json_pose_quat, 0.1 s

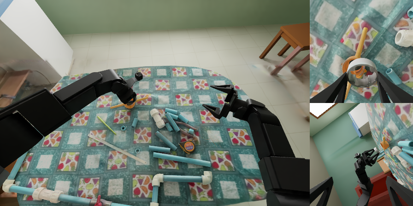R 532 -193 164, 47 88 -7, -49 19 -85, 88. L 579 153 98, 17 -21 -96, -82 -57 -2, 47. Base. Camera 219 21 654, 50 2 -86, 0 -100 -3
{"right": {"position": [0.532, -0.193, 0.164], "rotation": [0.682, -0.634, 0.364, 0.017], "gripper": 0.088}, "left": {"position": [0.579, 0.153, 0.098], "rotation": [0.055, 0.876, -0.461, 0.128], "gripper": 0.047}, "base": [0.000, 0.000, 0.000]}

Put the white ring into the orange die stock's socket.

{"right": {"rotation": [0.682, -0.635, 0.363, 0.017]}, "left": {"position": [0.593, 0.174, 0.085], "rotation": [0.053, 0.899, -0.414, 0.136], "gripper": 0.002}, "base": [0.000, 0.000, -0.001]}
